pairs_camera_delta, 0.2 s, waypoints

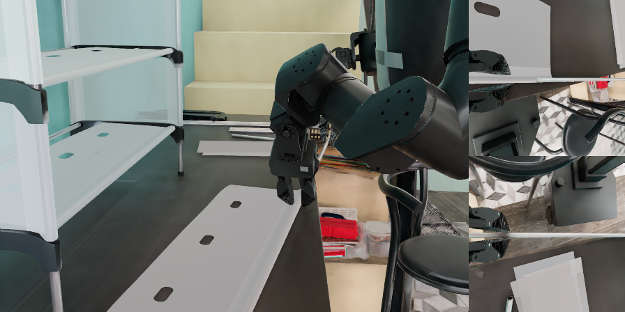R 282 -49 1554, -21 98 -7, -96 -18 23, 9. L 129 93 1041, 15 65 75, 96 8 -26, 15. Camera 377, 1 -96 -26

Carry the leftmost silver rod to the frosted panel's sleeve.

R: position x=-2 y=+3 z=-12 rotation rx=-0.5 ry=+0.1 rz=-0.2 grip=-9 | L: rotation rx=-0.1 ry=+0.0 rz=-0.1 grip=-15
